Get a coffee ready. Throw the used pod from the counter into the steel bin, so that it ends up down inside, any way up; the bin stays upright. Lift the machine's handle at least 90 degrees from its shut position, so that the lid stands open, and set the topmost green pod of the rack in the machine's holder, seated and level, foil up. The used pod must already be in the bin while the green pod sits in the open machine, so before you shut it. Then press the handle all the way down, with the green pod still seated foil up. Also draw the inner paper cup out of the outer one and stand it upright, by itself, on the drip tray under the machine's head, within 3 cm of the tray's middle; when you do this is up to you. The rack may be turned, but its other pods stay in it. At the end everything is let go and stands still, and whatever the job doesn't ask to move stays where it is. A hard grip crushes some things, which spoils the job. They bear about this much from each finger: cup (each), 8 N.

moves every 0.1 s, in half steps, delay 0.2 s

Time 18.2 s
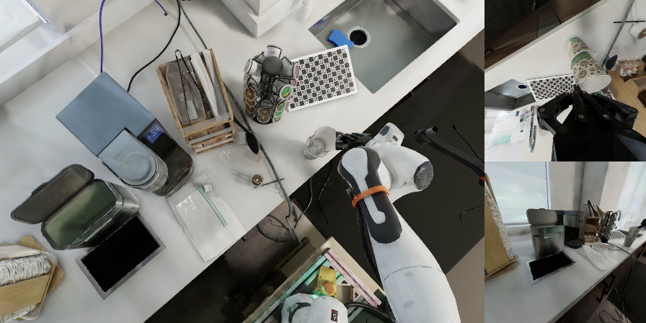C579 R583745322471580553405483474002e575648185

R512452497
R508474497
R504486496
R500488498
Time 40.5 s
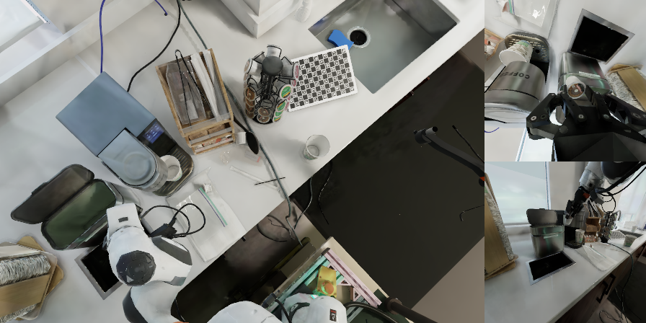C579 R411727254456585528444498417048e539647179

R406472511505494505490
R424472509504494502490
R420478511504494502490
R416480512504494502490
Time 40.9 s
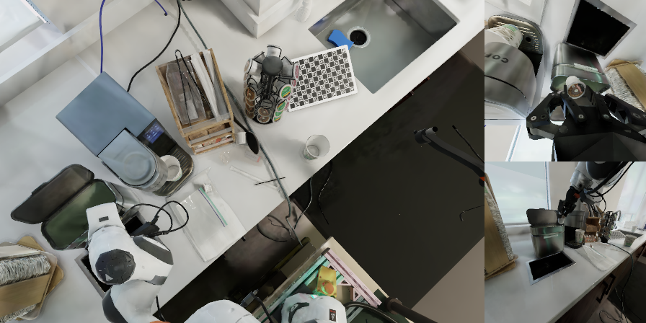C579 R399726254453584528447499415048e530650180

R416482512504494502490
R422498515
R434510516e447534524
R446516518e457530523
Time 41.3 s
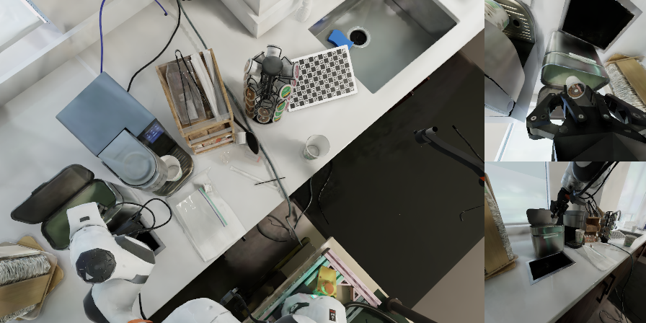C579 R387727254451583528450499414048e520654182

R466502518
R475496521
R482490518
R484488516
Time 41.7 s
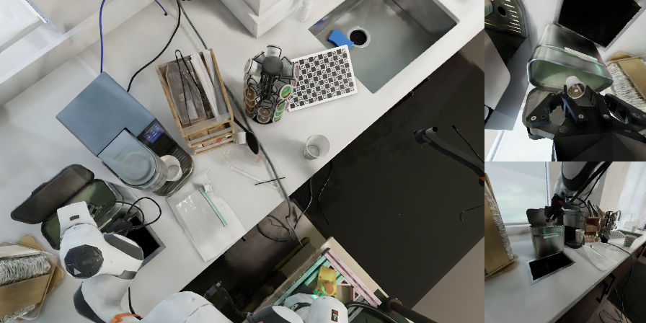C579 R379734255452583527451500413048e513659184

R484488514
R486488513
R486486513
R486484513
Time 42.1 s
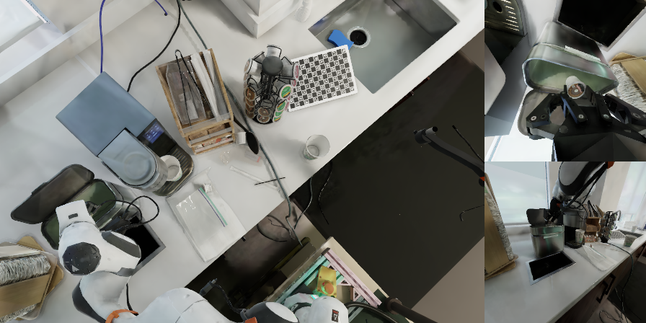C579 R377737256452583527451500413048e510661185

R486484513
R489480511
R491476509501502506519
R495472509499502506519
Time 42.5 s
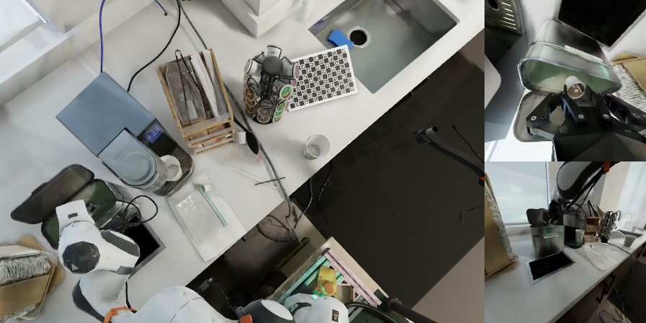C579 R376740256452583528451501413048e508663186

R497468508499502506519
R499466508500502504512
R499466508
R502472504
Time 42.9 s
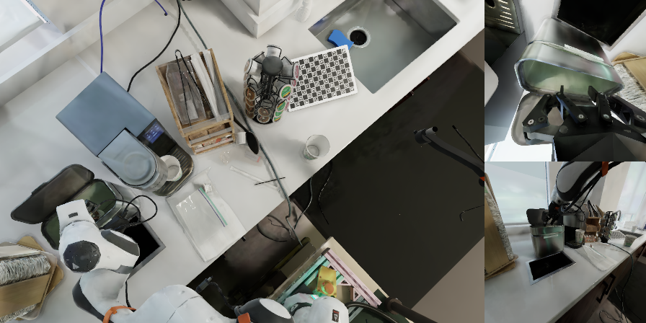C579 R375741257451583528451500413065e507664186

R504480500
R506490497
R509496495
R509500495
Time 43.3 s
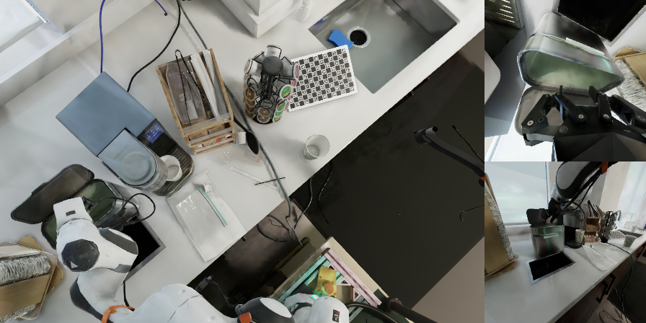C579 R374737258450582528451500413066e508663187

R509502495
R508502497
R506502497
R506502499
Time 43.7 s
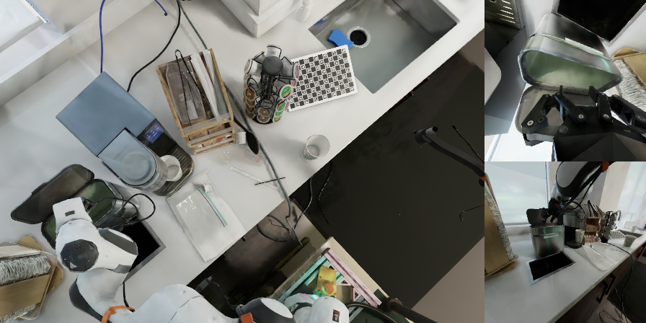C579 R374737258450582528451499413066e508663186

R504502498
R504502498
hold
hold
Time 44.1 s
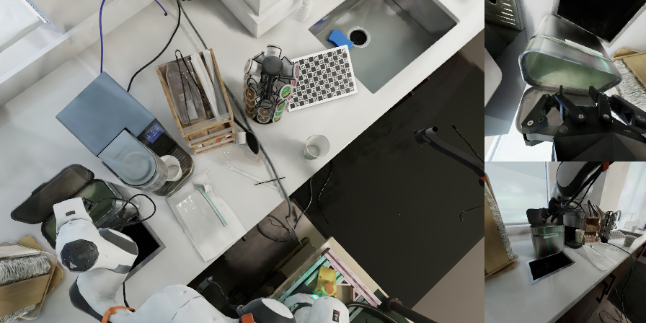C579 R374737257450582528450499413066e508663186

hold
hold
R525466495504502504486
R552434488507506509486
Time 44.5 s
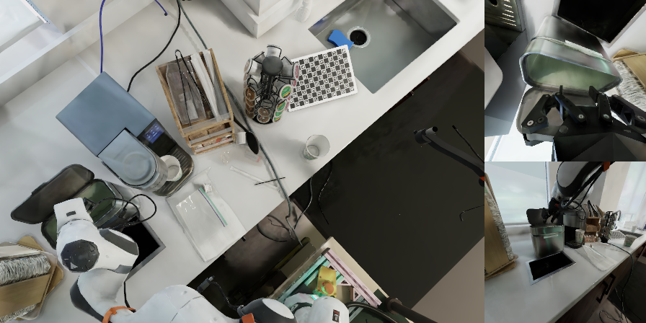C579 R375737257451582528450499413066e509662186

R578428485509508511482
R597434483509508511491
R597454483505506511493
R598476485505506511490
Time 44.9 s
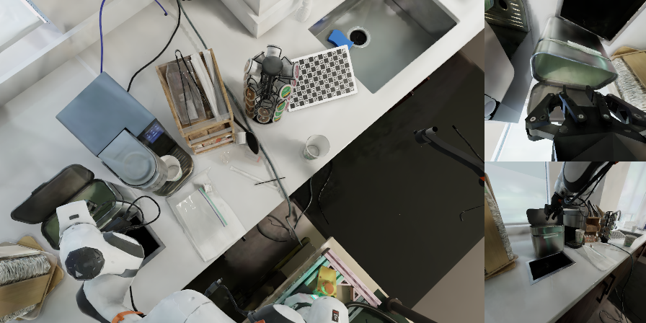C579 R380729257449580532448501415049e515658184

R600488487505506511490
R600494489507506511493
R600494489507506513491
R602492488505506513491
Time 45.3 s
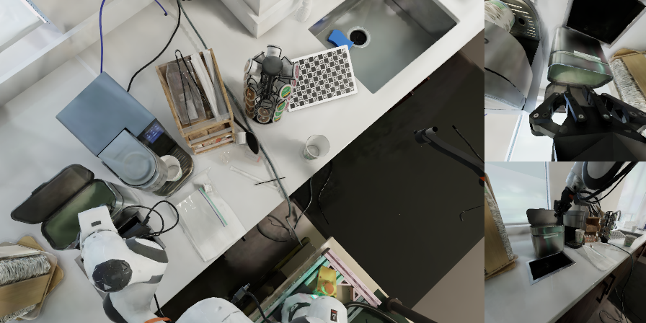C579 R394724256447577536445502416035e528651181

R600490487505506513490
R600486489504506515489
R601484494504506515490
R597484499504506515490
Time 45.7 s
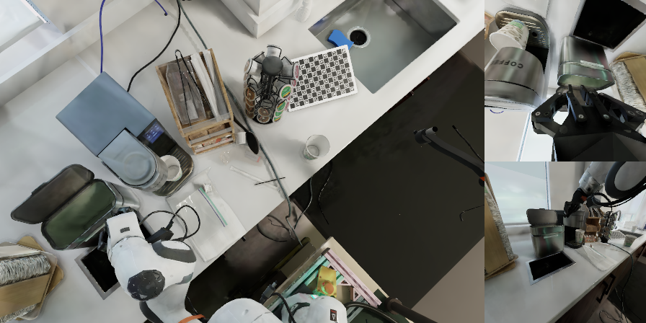C579 R409724255446573541442503419026e541647179

R595484511506508515488
R592484519506508515492
R580486521505506513494
R570486538505506513492
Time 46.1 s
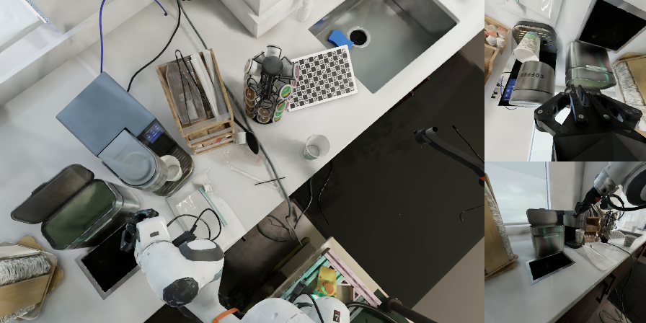C579 R424723255443569546439502421011e553645177

R563486550507506513492
R556486559507506513494
R535490544505504511500
R523490541503504508500
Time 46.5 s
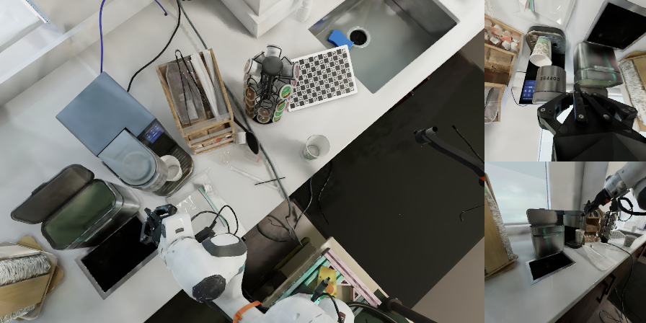C579 R435722261442564549436501423000e560645174

R515490540503504508500
R513488542505504509500
R513490542505502509500
R510494539503502506500
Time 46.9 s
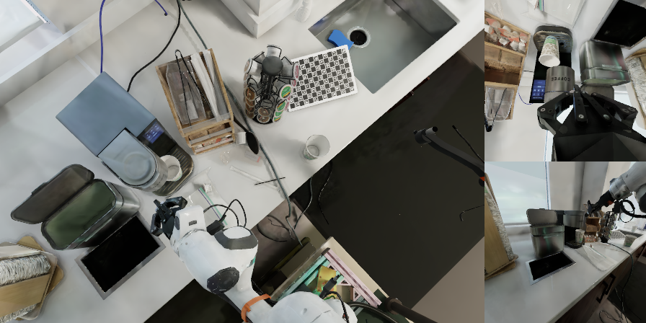C579 R441722266441562552434501425000e561645173

R504496535501502506500
R500496532501500506500
R500496534503500506500
R502496536503500506500
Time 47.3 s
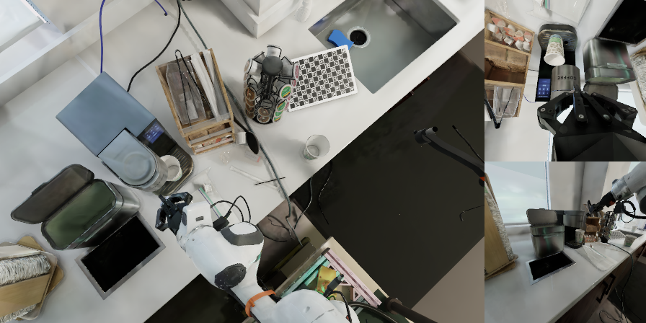C579 R444722269441560554433501426000e560645173

R502496534
R497496528
R491496523
R490494521
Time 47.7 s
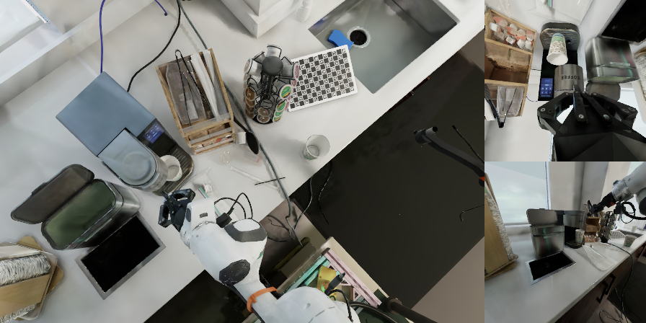C579 R446722271440559554433500426000e559645173

R490494521
R490494521
R490494521
R490494519
R490496515
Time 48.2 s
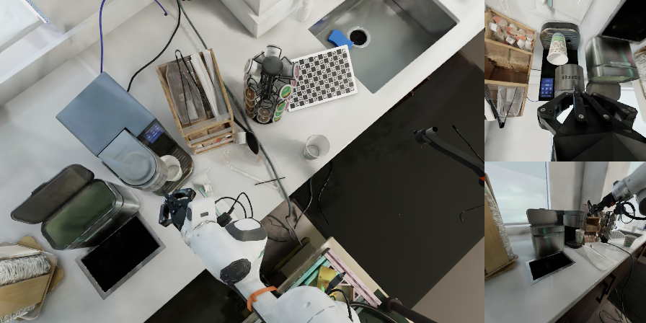C579 R446722272440558554433500426000e559645174

R491496509
R494498503
R496498500
hold
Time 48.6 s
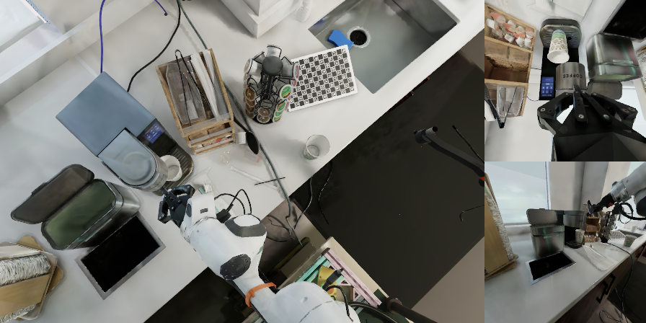C579 R445721274439558554433499426000e558645175

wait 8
R491498511
R479496524
R472490531
R468488535
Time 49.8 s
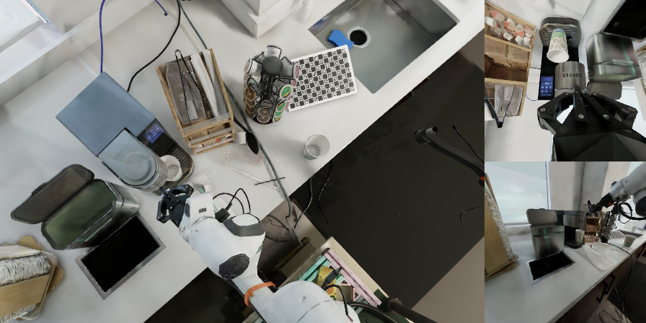C579 R444721274439557554433500425000e557645176

R472480529
R479472524
R484458520
R486442520
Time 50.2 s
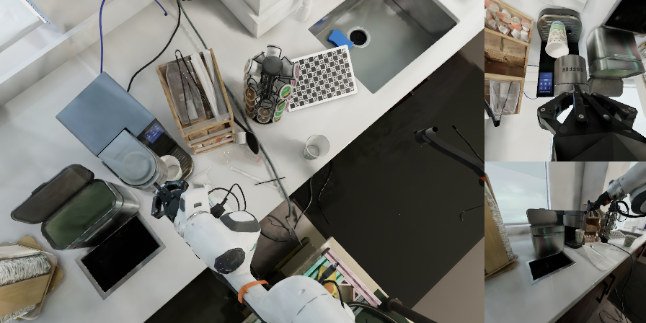C579 R440718277438557554434499425000e557645179

R481424524
R474412529
R468410537
R461414540
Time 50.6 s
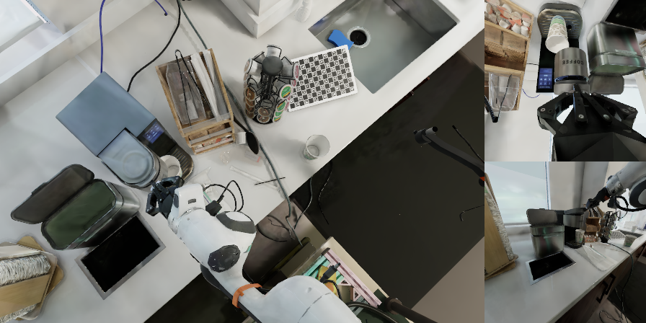C579 R439712279438558554434499425000e560645180

R457424543498500496500
R456432545499500494500
R452436547497500494500
R450438551499502494500
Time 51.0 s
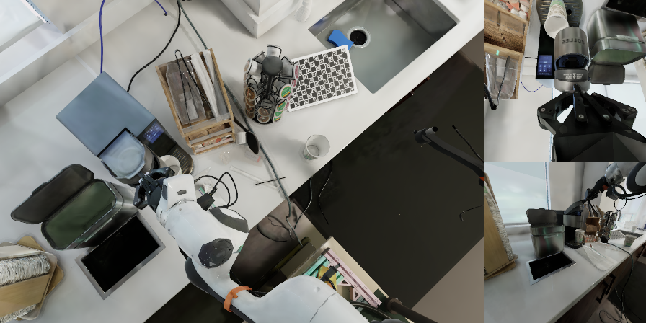C579 R434699283438557553434498425000e562646182

R443444554499502492500
R439448557499502492500
R435456561501504492500
R432462563501504490500
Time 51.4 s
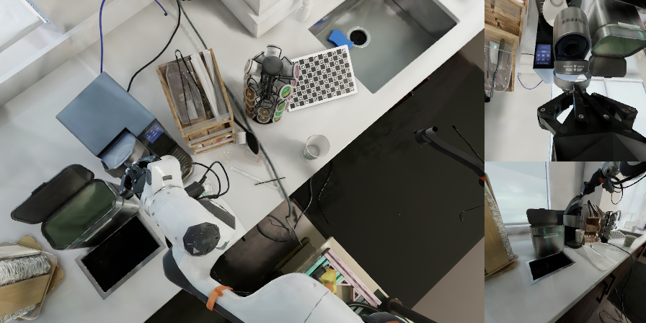C579 R428690288438559551435497424000e557646185

R428468566503504490500
R426474566503504488500
R424482568503504488500
R428490566503504488500
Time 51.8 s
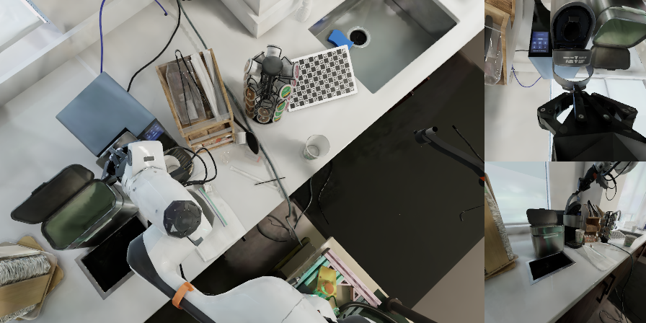C579 R421684296438561549435495424000e543647184

R441498556503504488500
R450504549503502490500
R457506541501502492500
R461506538499502494500
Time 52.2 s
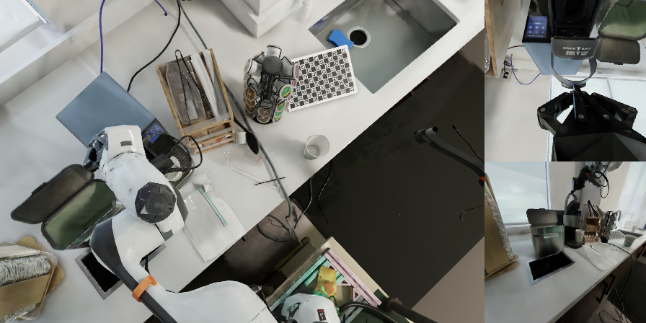C579 R412682303440562551434498425000e526652182

R466508532
R473506527
R475508523
R477508522
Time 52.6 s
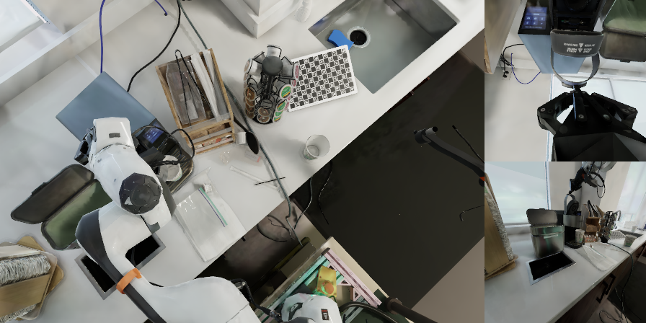C579 R408682307442563551433499425000e519655184

R478508520
R478508520
R480508518
R482506514
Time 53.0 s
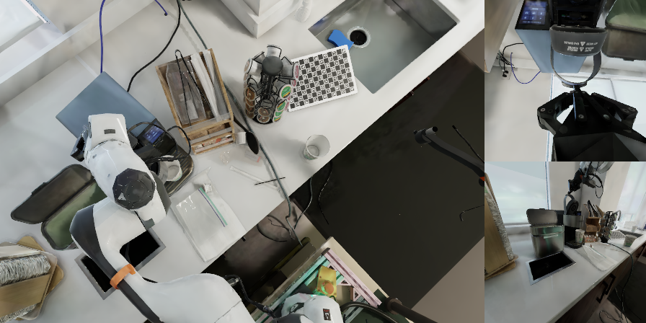C579 R405683309442563552433499426000e516658185

R486506513
R489504509
R491504507
R491504505
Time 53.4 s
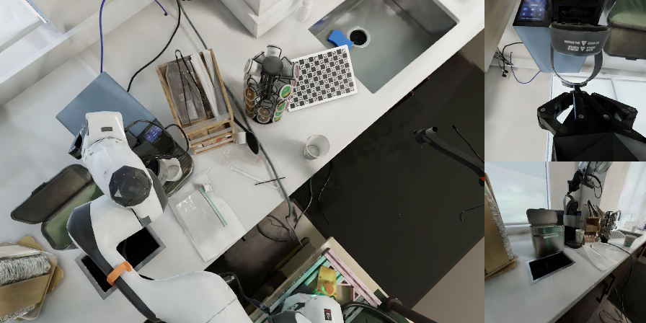C579 R404683310442563552433500426000e514659186

R491504505
R493504505
R494504503
R496502502
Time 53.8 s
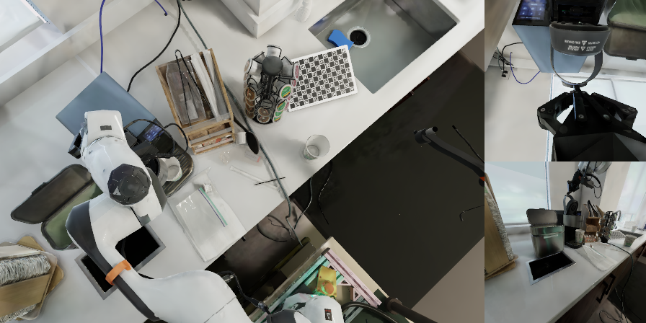C579 R404683311442564551433499426000e513660187

hold
hold
hold
hold
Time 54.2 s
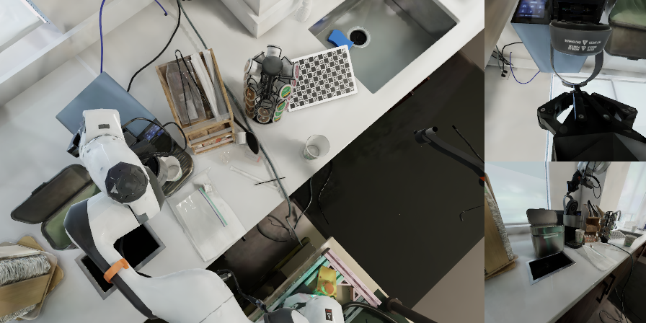C579 R403684311443564551433500426000e513660187

R524494481
R549486463
R573478446
R568480448
R581492445
R591504446
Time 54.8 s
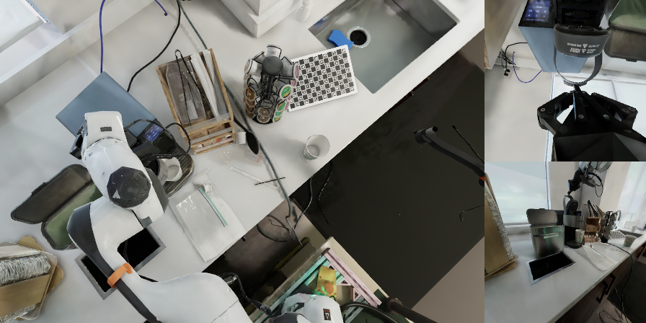C579 R407681309444564553433502426000e516658185

R603514447497502506500
R582520449495500507500
R579526443495498509500
R581528441495496509500
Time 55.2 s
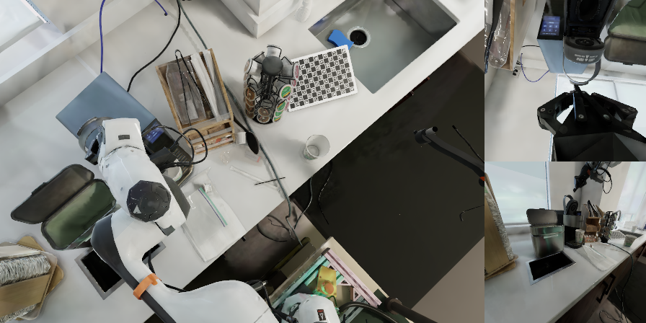C579 R419678306446563555431505428000e529651182

R588528440495496509500
R565524441495492511500
R567522445496492514514
R570524452498494514506
